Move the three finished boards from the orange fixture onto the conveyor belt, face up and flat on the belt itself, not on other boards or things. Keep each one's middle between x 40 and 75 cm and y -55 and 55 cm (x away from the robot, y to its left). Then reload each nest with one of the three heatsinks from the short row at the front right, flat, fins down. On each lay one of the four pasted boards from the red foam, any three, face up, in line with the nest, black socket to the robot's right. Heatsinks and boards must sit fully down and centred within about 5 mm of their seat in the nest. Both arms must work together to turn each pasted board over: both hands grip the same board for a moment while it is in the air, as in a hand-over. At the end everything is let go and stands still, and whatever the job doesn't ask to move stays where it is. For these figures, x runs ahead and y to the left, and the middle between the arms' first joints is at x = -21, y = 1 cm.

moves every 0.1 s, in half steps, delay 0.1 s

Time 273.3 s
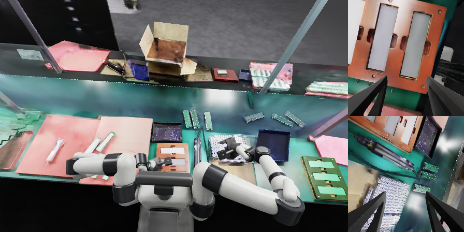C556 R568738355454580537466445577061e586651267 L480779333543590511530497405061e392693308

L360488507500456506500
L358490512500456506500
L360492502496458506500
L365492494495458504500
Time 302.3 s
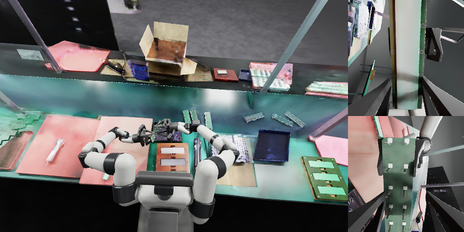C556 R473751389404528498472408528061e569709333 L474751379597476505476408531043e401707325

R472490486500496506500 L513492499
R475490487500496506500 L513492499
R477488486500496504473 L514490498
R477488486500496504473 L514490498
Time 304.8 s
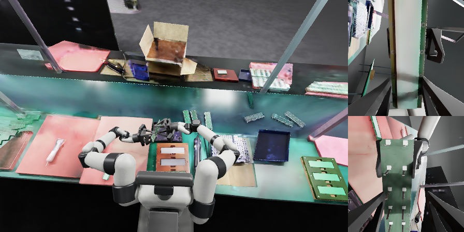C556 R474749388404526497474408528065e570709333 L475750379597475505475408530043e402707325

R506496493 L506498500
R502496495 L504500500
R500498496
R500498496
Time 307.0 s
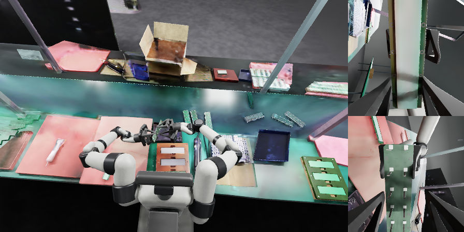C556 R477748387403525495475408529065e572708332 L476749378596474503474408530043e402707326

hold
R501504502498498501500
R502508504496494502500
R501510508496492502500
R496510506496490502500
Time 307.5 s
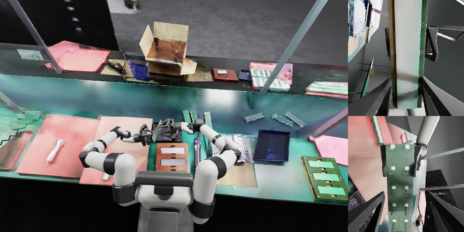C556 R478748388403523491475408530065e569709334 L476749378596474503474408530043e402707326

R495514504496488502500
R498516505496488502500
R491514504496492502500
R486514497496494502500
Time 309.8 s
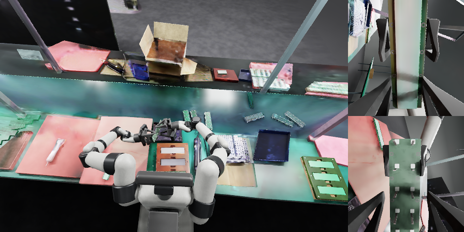C556 R474752388404521482474408530065e560713338 L476749378596474503474408530043e402707326

R495502498
hold
hold
hold
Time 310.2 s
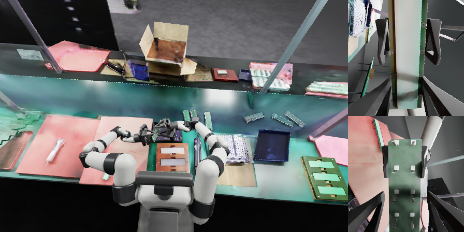C556 R473752388404521482474408530065e560713338 L476749378596474503474408530043e402707326

R503500501499500498469
R503500501499500498469
R502502499500500500482
R502500499500500500491
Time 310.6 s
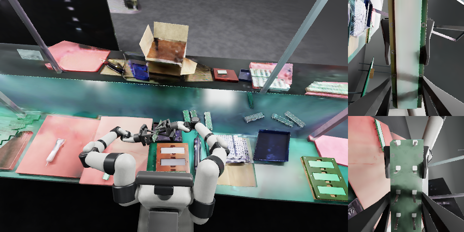C556 R473753387404522482473409531043e559713338 L476750378597474503475408530043e402707326

R501498502500500500491
R501498502500500500491
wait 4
L500500500500500500520
L500500500500500500520
L500500500500500500514
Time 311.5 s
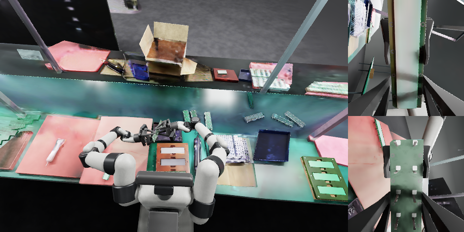C556 R473753388404522482473409531043e559713338 L476750378597474503475408530061e402707326

R497496499
R497496499
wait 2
L487504499
L473508498
L438518496501500502500
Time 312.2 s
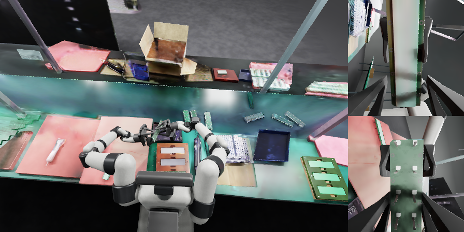C556 R474753388404522482473409531043e559713338 L475749378596474502474408529062e401707325

L409528495502500506500
R515498500 L396536494510500524500
R529496503 L401532496519504540500
R544498497491508493490 L405524501526506547500
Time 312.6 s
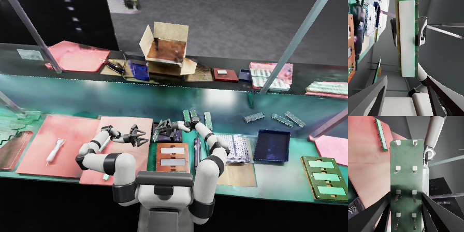C556 R476753387405523481472409531043e562711337 L455756376599489499489404524062e398704322

R547504487483516485490 L409514510532506550500
R545518473473524472490 L412514507532508551500
R537522463466532466490 L411520505532508551500
R533524456463532463490 L410520503531506552500
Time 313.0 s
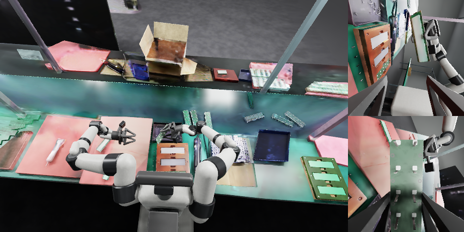C556 R482758381407536490465423553043e572701332 L437760378597524496524403501062e393694318

R537522459463534463490 L409520501530506550500
R534524457463534463490 L409520499528508551500
R530524453463532463490 L408524497529508553500
R530524453463534463490 L409522499529508553500
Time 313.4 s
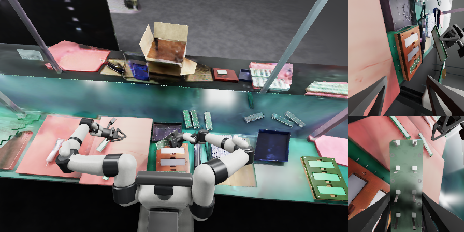C556 R489765371419558497463453580043e580687324 L419764379582558501557420479062e390684312

R528522453462534466490 L407520500528506551500
R527524450461532464490 L407520500528506551500
R526526448461532464490 L407520500528508551500
R522524450462530466490 L407518500530508550500
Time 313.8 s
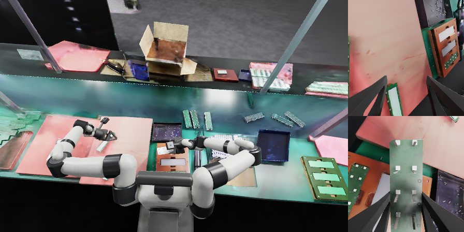C556 R496772359439579495480491598043e581679321 L398768381552584515581457460062e388676304

R523524451465530467490 L409518499530508550500
R511542459475522476490 L414518497526506547500
R493558464483512485490 L421518498523506545500
R492570480491506493490 L445536497515504531500
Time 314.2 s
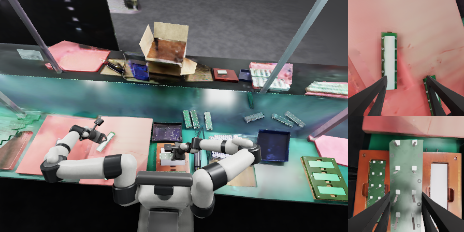C556 R497779352450586489493509599043e580679322 L383769383526592530587491452062e388673301

R495576489495504498490 L468560492508502518500
R500556500 L490574491503502507500
R502536504 L501580493
R500522506 L507560497
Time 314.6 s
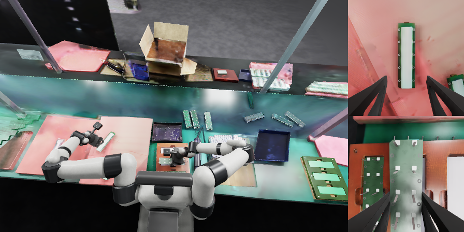C556 R498791350451586487496513599043e578687326 L378781382519592534587500451062e388676301

R503518507e504520498 L508542499
R500510504e503516497 L504520500
R498504501 L503510501
L501504502
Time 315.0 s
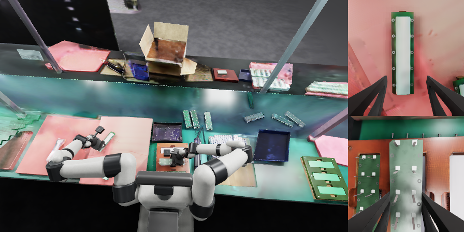C556 R498793351451586487495512599043e578690326 L379786380520593532587498451062e388680303

R500500504 L502504504
R500500504 L502504504
L503504503
L503502501
hold
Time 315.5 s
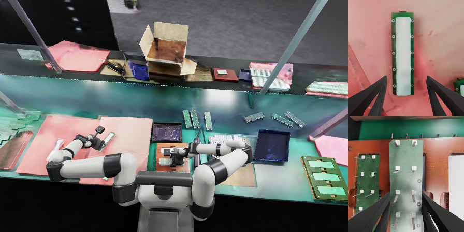C556 R498793351451586487495512599043e578690326 L379787381519592533587499451062e388680303

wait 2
R503504501
R505506502
R507508501501500497490
R505508502
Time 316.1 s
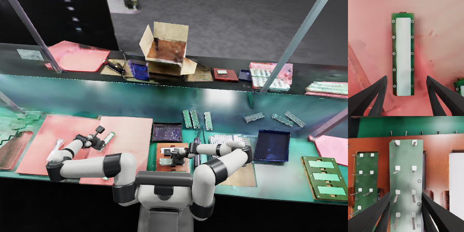C556 R499794352452587487495512599043e578690326 L379787381519592533587499451062e388680303

R503508501
R503508501
R502506499
R500508500
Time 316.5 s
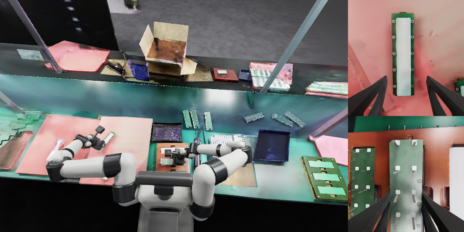C556 R501796352453587488496512599043e578691326 L379787381519592533587499451062e388680303

R500508500
R497506499
R496504500
R498506501
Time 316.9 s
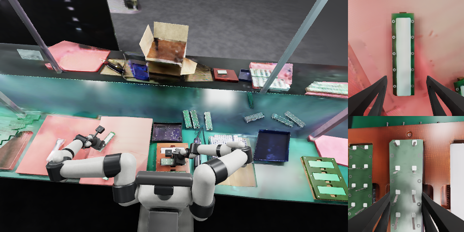C556 R501797352453587488496512599043e578691326 L379787381519592533587499451062e388680303

R501504502
R503502503
R504502505
R507502506
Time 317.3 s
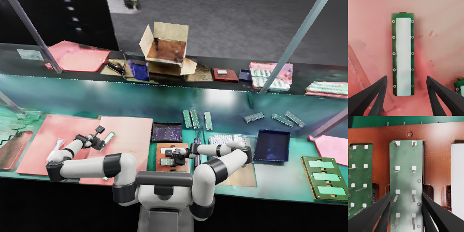C556 R502797353452587488495512599043e578692326 L379787381519592533587499451062e388680303

R503502503
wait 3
R501488502
R500476500
R486466488499500503490
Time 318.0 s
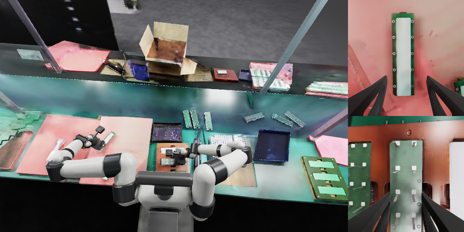C556 R503796353452587488496511599043e578691325 L379787381519592533587499451062e388680303

R468458481499498507490
R476478484499500507490
R492502497
R503512501
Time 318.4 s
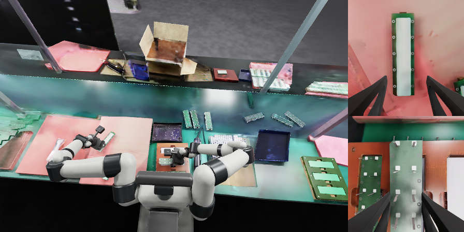C556 R499791352449585488494511599043e579689325 L379787381519592533587499451062e388680303

R503516503
R497508499
R494502496
R492498497
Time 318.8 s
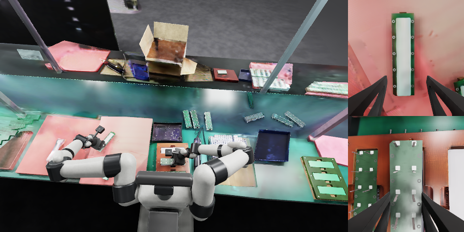C556 R500794352450586488496512599043e579690325 L379787381519592533587499451062e388680303

R492498497
R494498496
R495498498
hold
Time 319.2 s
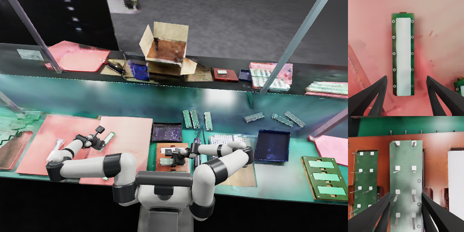C556 R500794352449585488496512599043e579690325 L379787381519592533587499451062e388680303

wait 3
R498502501
R496506500499498503490
R495508498
R502512499
R504512500
R505510502
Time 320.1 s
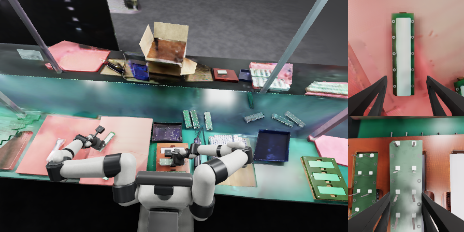C556 R499795351448585487495512599043e579692325 L379787381519592533587499451062e388680303

R505508502
R505506502
R505506502
R506504504
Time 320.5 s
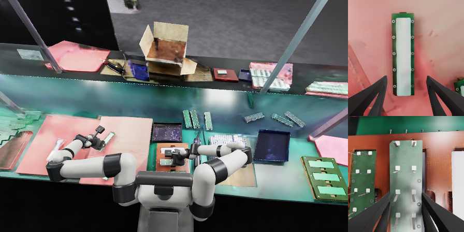C556 R499797352448585487494512599043e578692325 L379787381519592533587499451062e388680303

R509504505
R509502507
R511502506
R509502505
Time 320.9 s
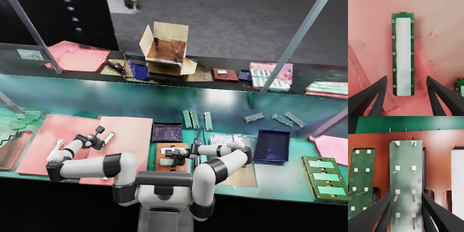C556 R500797352448584487494512599043e578692325 L379787381519592533587499451062e388680303

R506500504
R506500504
R506500504
R506502504
R505502502
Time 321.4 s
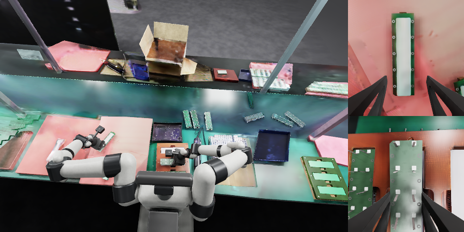C556 R500797352448584487494512599043e579692325 L379787381519592533587499451062e388680303

R504500500
hold
hold
hold
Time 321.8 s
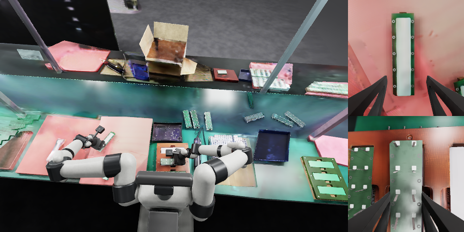C556 R501797353448585487494512599043e579692325 L379787381519592533587499451062e388681303

hold
R498500501501500502514 L496512502499500503500
R500500500500500500512 L493522503
R500500500500500500509 L493542503499498503500
L496556502
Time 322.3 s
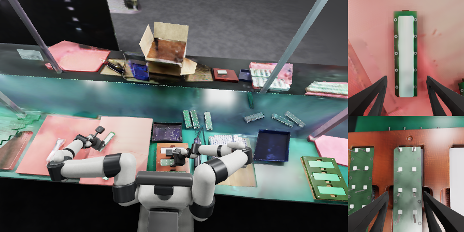C556 R500797353448584487494512599053e579692325 L377790381517593533587501451062e388683305

L504552498
L507538501
R498506501514502486500 L502514506
R497512503527504471500 L500502506
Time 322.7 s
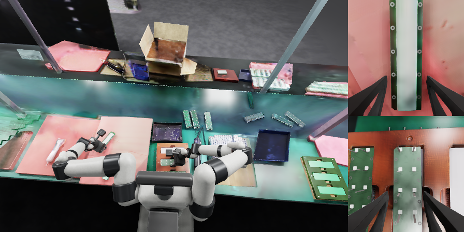C556 R502798354452587491497508600053e578692326 L377798381517593532587500451062e388688307

R487508495518500482500 L500498504503500501473
R488504496506498498500 L500498504503500501473
R500504500 L501500502500500500486
R503504503 L500500500500500500492
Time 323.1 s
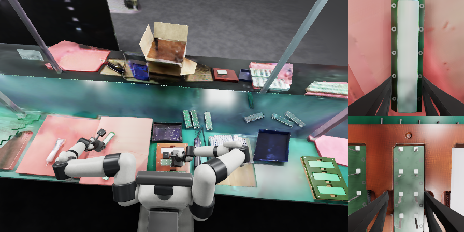C556 R500799353458591497497501600053e576693327 L377798381517593533587501451043e388689307

R503502507502500499486 L501500502500500500492
R502502510502500499485 L500500500500500500492
R502502506502500499492 L500490500
R503502503 L500482500
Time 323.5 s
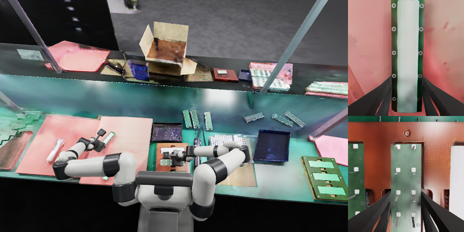C556 R500799353459591498497501600044e576693327 L377798381517593533587501451043e388688306

R503504503 L500458500
R503504503 L497438497
R503502503500500500514 L503414501498498496490
R504502505502500499509 L514408496494496490490
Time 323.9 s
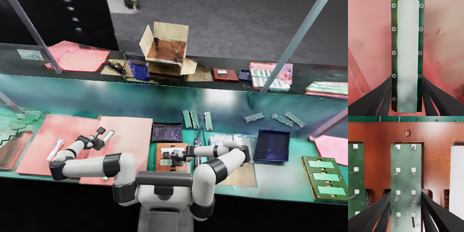C556 R500799353459591498497501600047e576693327 L378787382518593533587500451043e388682304

R503502501502500499505 L540426496487496479490
L557444496482496473490
R498486501 L574464495479494465490
R498472501 L580472499479494461490
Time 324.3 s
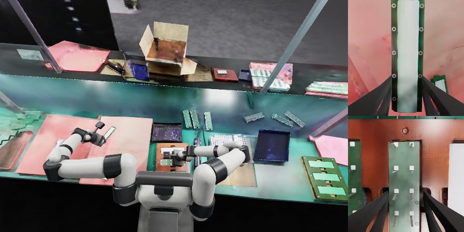C556 R501799354459591498497500600053e577692327 L388776379533592522587479456043e388676303

R498442501 L588478502479496459490
R500420500 L587474505479494461490
R504426514510490509509 L583474502479494461490
R505440526520482516509 L585474501479494459490
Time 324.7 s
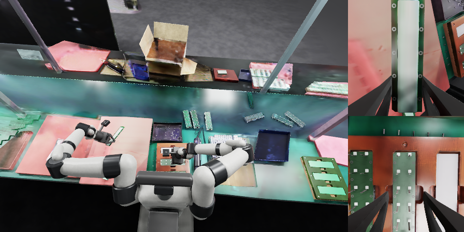C556 R499785355456590500494497600056e579685324 L406771379558581509578448465043e389678307

R507446538529476523506 L586474503479494459490
R507448543533472527500 L586474503479494461490
R505448543534470529500 L586474503479494461490
R512452549536470528500 L585472501479496459490
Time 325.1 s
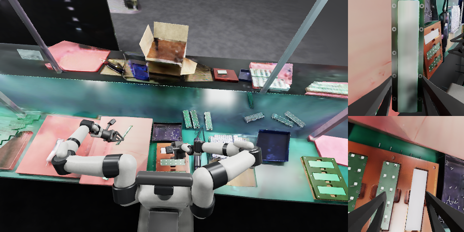C556 R498774363438578508476471593060e583679319 L422767378578563501562424479043e390683312

R509448553537470530500 L585474501479496459490
R505450548537472530500 L585474501479494459490
R505454543534472529500 L585474501477494460490
R501452545535470531500e501538513 L584476498477494460490
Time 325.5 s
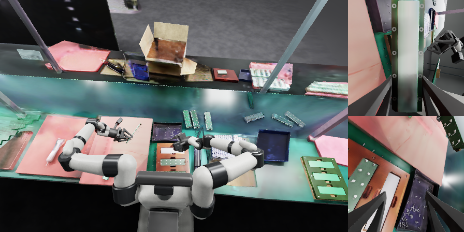C556 R500762374420559512467441574060e584681319 L439761379592539497539408493043e393689316

R500450546537468530500e494546522 L585476497476494458490
R497454538535468531500 L585476497476494458490
R497458538532470530500 L584478498477496460490
R495456539530472531500 L583478496477496460490
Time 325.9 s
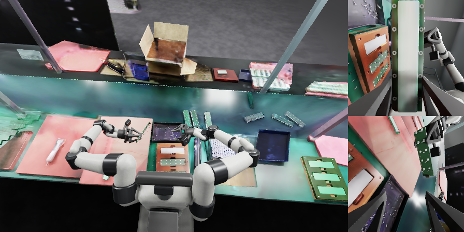C556 R500750384408538505468417546060e582689324 L455756379599512497512401509043e396696321

R483468527523476525500 L583476496476494458490
R474484515516484517500 L582480494475496461490
R449502502506490510500 L569486493478498468490
R434514497e484544509 L559486495482498473490
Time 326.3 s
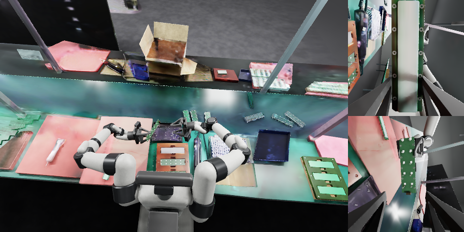C556 R494746388403526497474408530060e577699329 L472750379598482501482405525043e400704324

R442514496e488538503 L540490496488498481490
R456510494 L526496495493500488490
R478504498 L512500497495500493490
R488498498 L506500498
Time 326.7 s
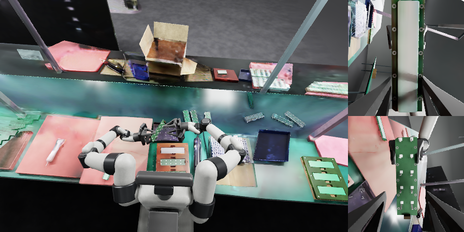C556 R488748389403525497475408530060e575703331 L476749379597475502476407528043e401707325

R497500497
R497500497
R497500497
R497500497
hold
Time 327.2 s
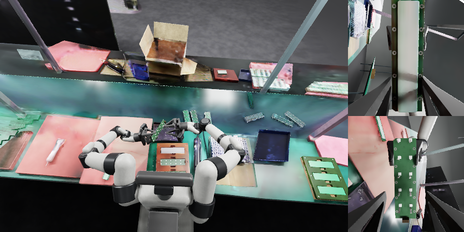C556 R488747388403525497475408530060e574703331 L476749379597475503475408529043e402708325

hold
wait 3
R484504498
R471508497502500499500
R454512493
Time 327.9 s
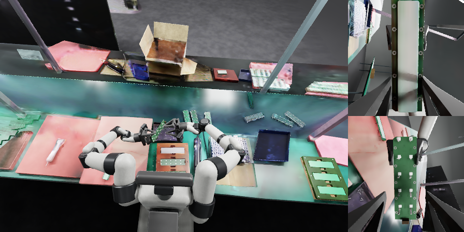C556 R485749388403525498475408530060e573704331 L476749379597475503475408529043e402708325

R443514493504498498500
R452514494
R465508495
R485504500
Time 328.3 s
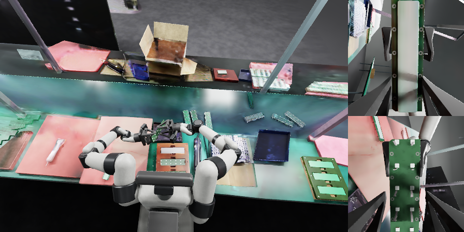C556 R476750388403525497475408529060e571706333 L476749379597475503475408529043e402708325

R496504500
hold
hold
hold
hold
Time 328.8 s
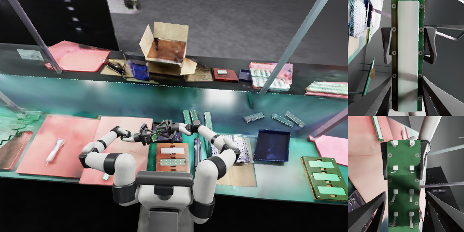C556 R475751387403526497475408529060e570707333 L476749379597475503475408529043e402708325

hold
hold
R500500500500500500474
R500500500500500500474
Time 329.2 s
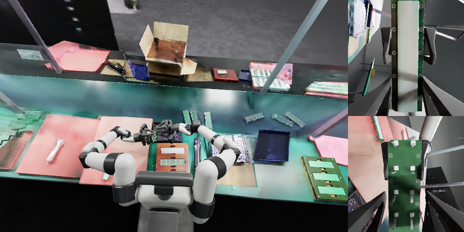C556 R475751387403526497474408529049e570707333 L476749379597474503475408529043e402708325

R500500500500502500485
R501496502499502503491
R500498500500500500491
R500500500500500500491
